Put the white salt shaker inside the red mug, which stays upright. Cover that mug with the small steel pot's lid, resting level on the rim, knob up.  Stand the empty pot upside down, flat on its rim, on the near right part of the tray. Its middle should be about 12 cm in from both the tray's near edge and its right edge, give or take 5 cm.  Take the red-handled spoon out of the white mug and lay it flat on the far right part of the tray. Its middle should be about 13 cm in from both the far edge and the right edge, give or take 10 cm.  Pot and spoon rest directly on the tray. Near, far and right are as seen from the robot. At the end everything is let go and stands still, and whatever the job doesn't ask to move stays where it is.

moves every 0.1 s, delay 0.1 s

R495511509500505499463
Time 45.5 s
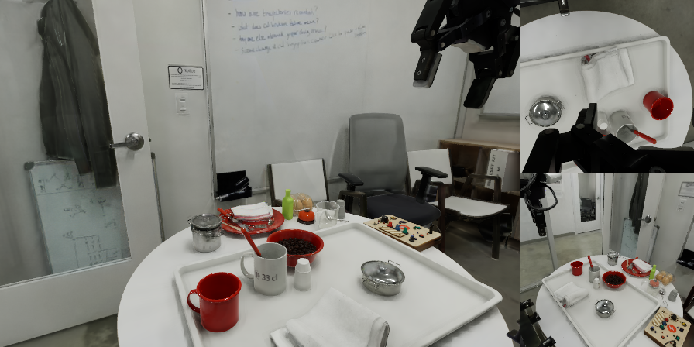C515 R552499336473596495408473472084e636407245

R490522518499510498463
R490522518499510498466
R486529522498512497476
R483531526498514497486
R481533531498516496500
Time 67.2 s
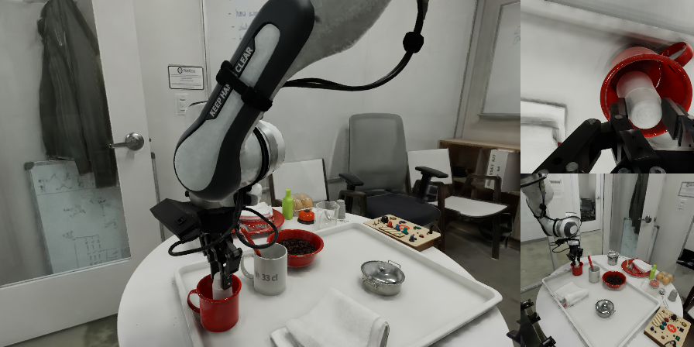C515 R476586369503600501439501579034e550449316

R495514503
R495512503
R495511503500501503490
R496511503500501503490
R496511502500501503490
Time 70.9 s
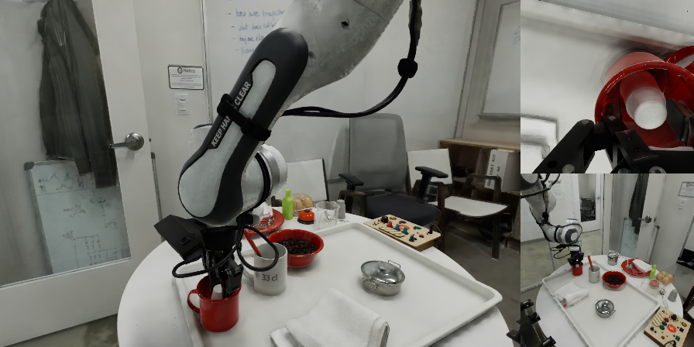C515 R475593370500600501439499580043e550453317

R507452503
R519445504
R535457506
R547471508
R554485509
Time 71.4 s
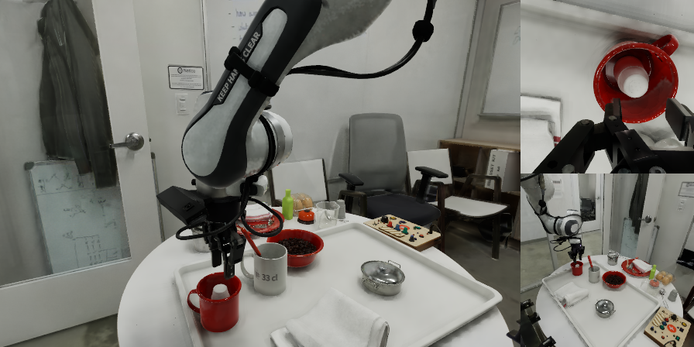C515 R480579372499600501439499579043e554443317

R555494511
R553497512
R551498513
R549496513
R549495514
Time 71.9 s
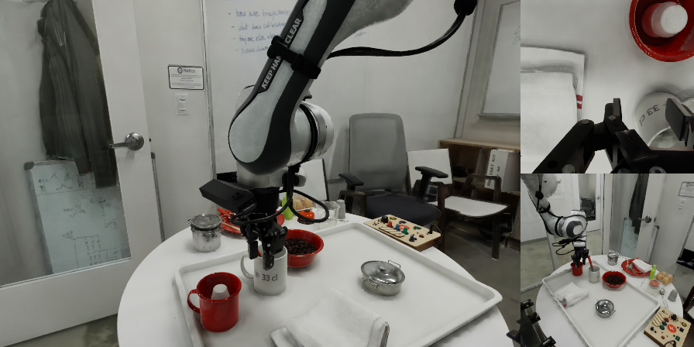C515 R499579376500600499439501579043e562435319

R548494515
R548494515
R548495515
R547495516
R547495516
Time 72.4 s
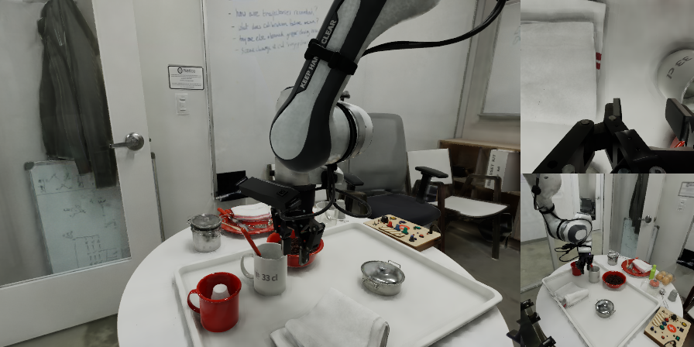C515 R518579380500600499439501579043e569430322

R547495517
R547495517
R547495517
R546495517
R546495517
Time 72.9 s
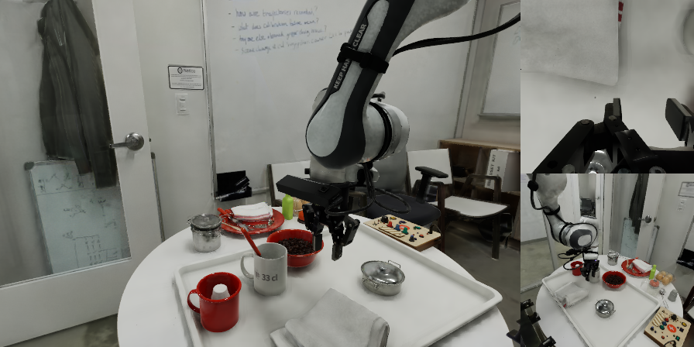C515 R536579385500600499439501579043e576427325

R546495518
R546495518
R546495519
R545496519
R541497518
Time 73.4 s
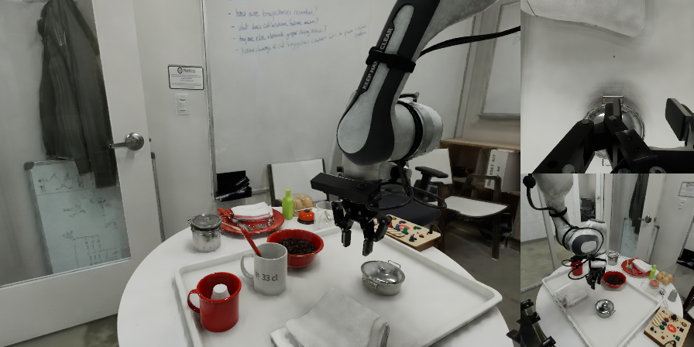C515 R554579389500600499439501579043e583425328

R536498516
R529498514
R521498512
R515500511
R511501510
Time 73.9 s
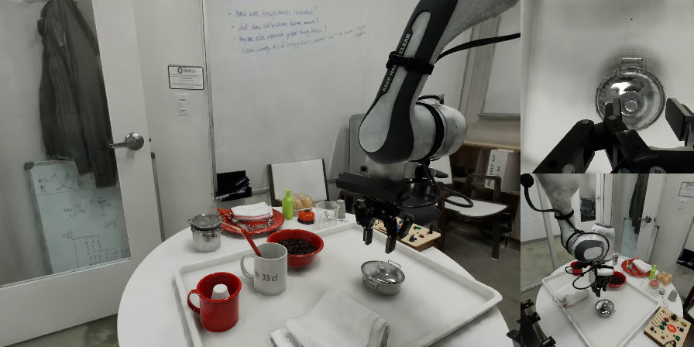C515 R565580392500600499439501579043e588424331

R509503510
R507504510
R507506511
R507507511
R507509512
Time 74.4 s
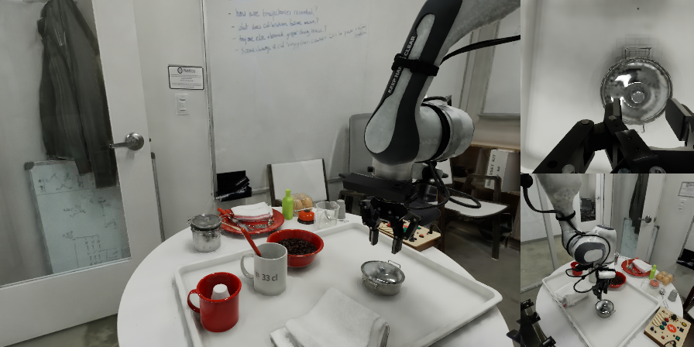C515 R569581393500600499439501579043e590424331

R505508511
R502507511
R500506510
R498505510
R498504510
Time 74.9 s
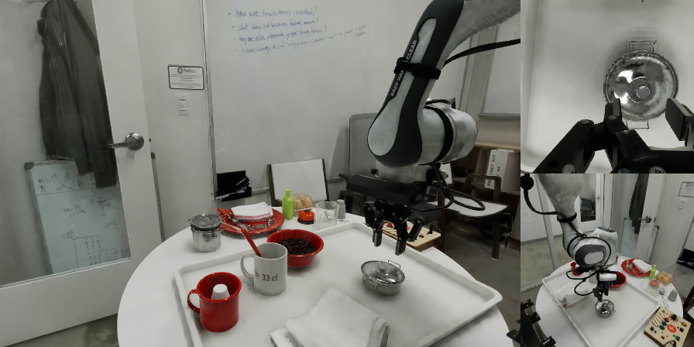C515 R570582393500600499439501579043e590425332

R498504510
R498504509
R498504508
R498503507
R499502505
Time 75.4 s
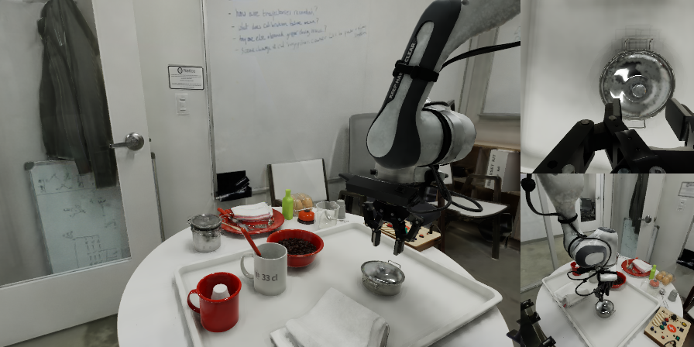C515 R570583395500600500439499580043e590426333

R500501502
R500500500
hold
R500498499
R500498499
R500498499
R500498499
R500498499
R500498499
R500498499
R500498499
R500498499
R500498499
R500498499
R500498499
hold
R500499498
R501500498
R501500498
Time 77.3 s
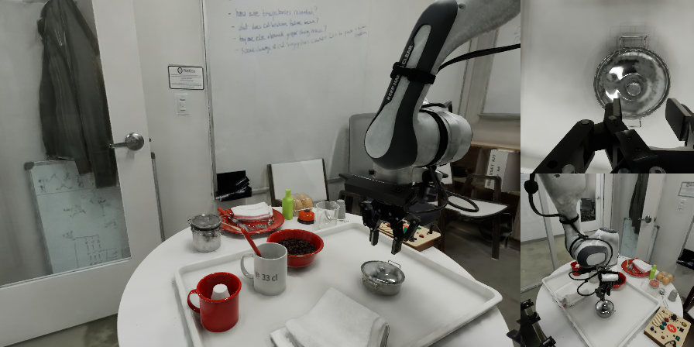C515 R570583396499600500439499580043e590427334

R501500498
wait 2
R500510498500500499491
R500518498500500499491
R500520498500500499493
R500524500
R499525503
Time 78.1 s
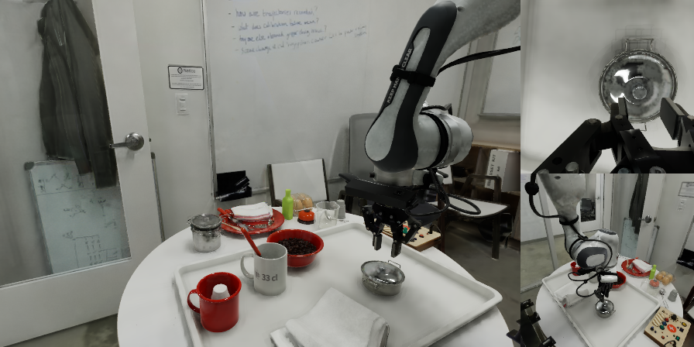C515 R570585394500600499439501579034e589428334

R498525506
R496524508
R495522508
R495520509
R495520509
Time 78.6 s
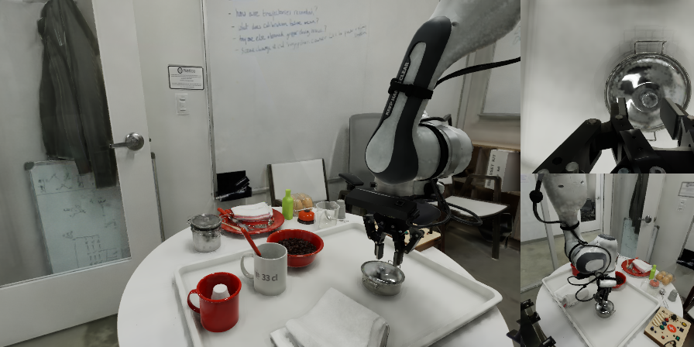C515 R571590393501600498439502580034e588431337

R495520509
R495518509
R495516508
R495513508
R496511508
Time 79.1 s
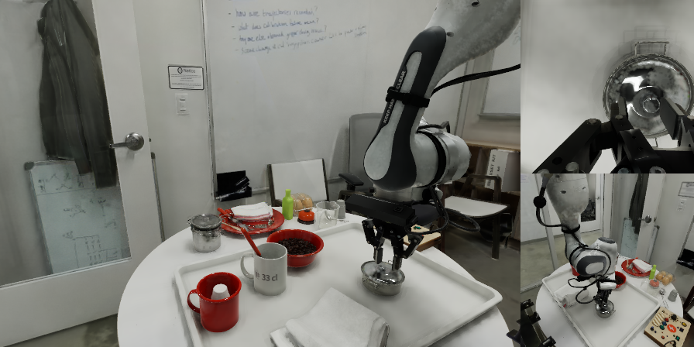C515 R571593393501600498439502580034e587433338

R496510508
R496510508
R496510506
R498508504
R499505503
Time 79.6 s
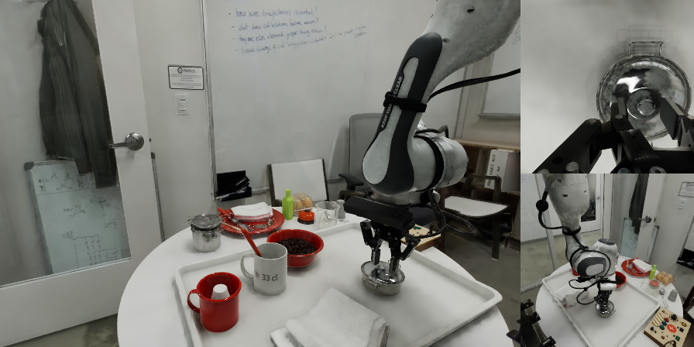C515 R570595394501600500439500580034e587435339

R500501502
R500498501
R501497500
R501497499
R501497498
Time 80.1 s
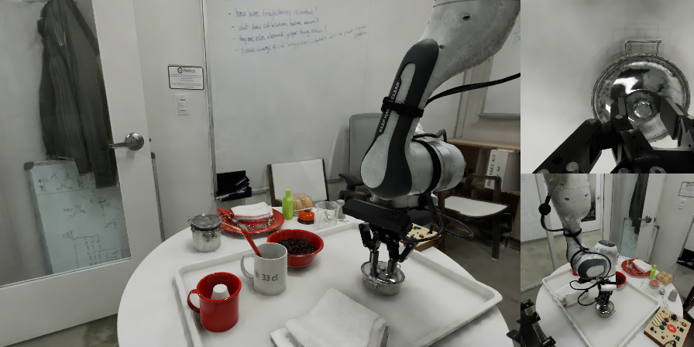C515 R570596395501600500439500580034e586436340

R500497498
R500497498
R500497498
R500497498
R501497498
R501497498
R501498498
R501498497
R502499497
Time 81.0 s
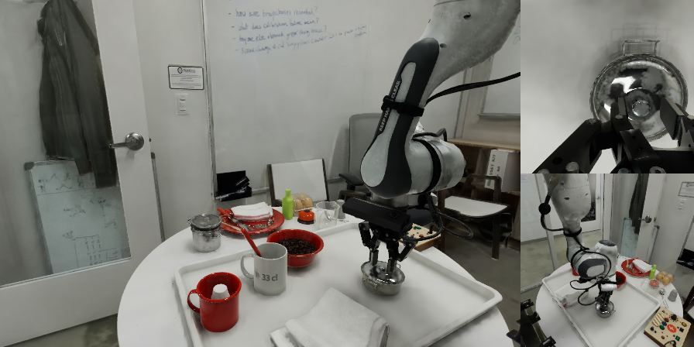C515 R569596396500600501439500580034e587436340

R501499497
hold
hold
hold
hold
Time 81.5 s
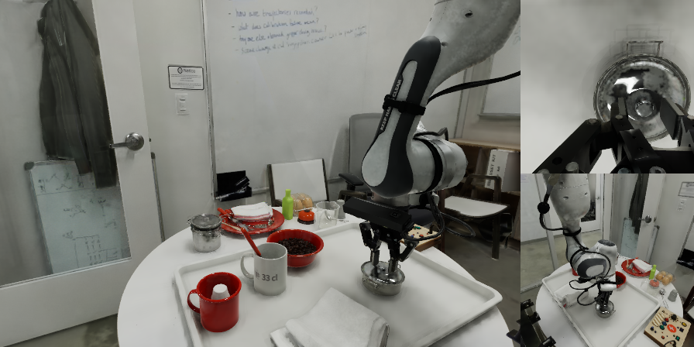C515 R570595395500600500440500580034e587436340

hold
R500501500500500500467
R500501500500500500467
R500501500500500500470
R500501500500500500480
R500501500500500500484
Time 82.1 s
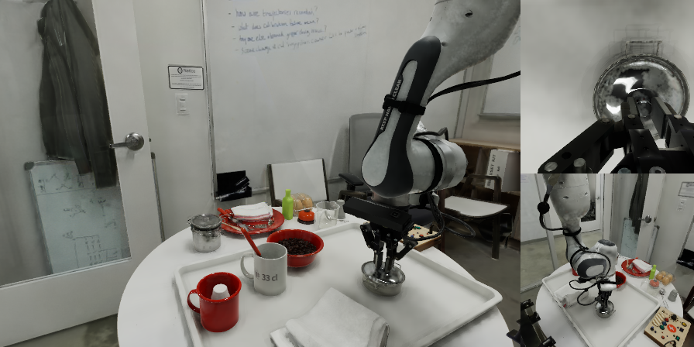C515 R570595395500600500440500580016e587435339

R500501500500500500484
R500501500500500500484
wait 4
R497485498
R494469497
R481465489
R470465482
R462471475
R469480477
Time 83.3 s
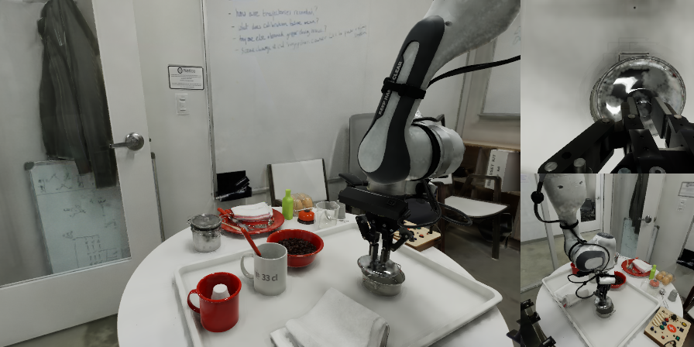C515 R563587392499600500438499578016e586430335

R470487477
R471490478501503498490
R468491478501503498490
R474491483501503498490
R471491483501503498490
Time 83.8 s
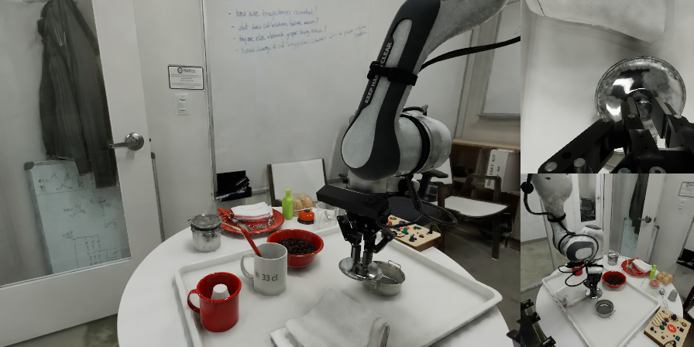C515 R549584383499600499437500578016e579427328

R470490482501503498490
R466490481501503498490
R471491485501503499490
R469491485502503499490
R467491486502504499490
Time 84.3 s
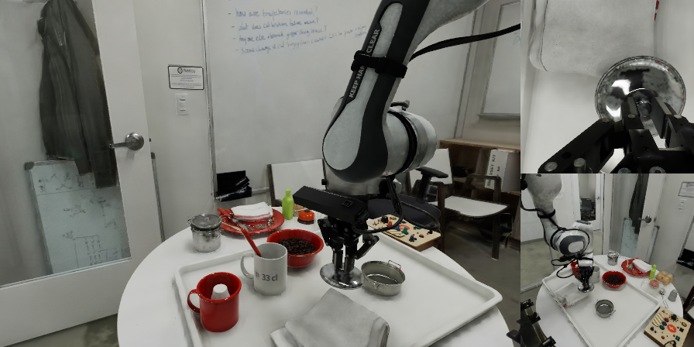C515 R537582375499600499437500577016e574426322

R463490484501504498490
R468491488501503498490
R464491490501503499490
R461491492502503499490
R457492492502504499490
